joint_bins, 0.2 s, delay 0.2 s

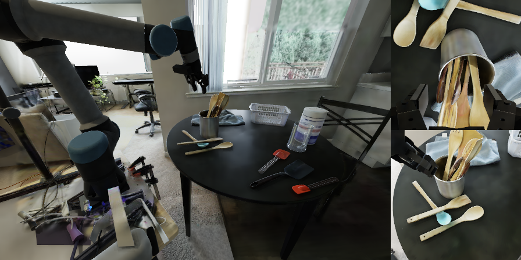R joints -207 -102 111 -118 -74 152, 513 -29 346, 40 11 -91, -9 99 8, 54. Camera 3 -568 496, 59 67 -46, 74 -67 -3

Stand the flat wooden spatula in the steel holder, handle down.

134 150 133 107 118 143 163
